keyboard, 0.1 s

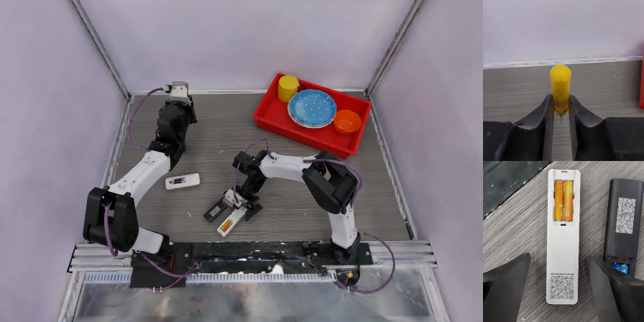R -23 924 311, -49 65 -58, -77 0 64, 67. L -195 688 623, 6 8 100, 100 1 -6, 15. Camera 953, -2 87 49, 100 2 0

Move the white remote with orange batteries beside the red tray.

L> x15
